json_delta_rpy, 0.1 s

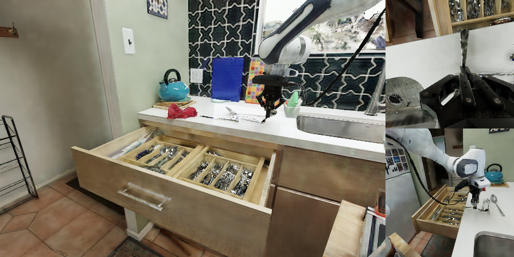R 481 -297 64, 2 0 -100, 99 12 2, 6. Camera 137 522 298, 67 -66 -34, -70 -71 0

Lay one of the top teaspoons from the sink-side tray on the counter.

{"arm": {"position": {"x": 0.2, "y": -1.9, "z": -8.9}, "rotation": {"roll": 0.1, "pitch": 0.1, "yaw": 0.0}, "grip": 0.00}}
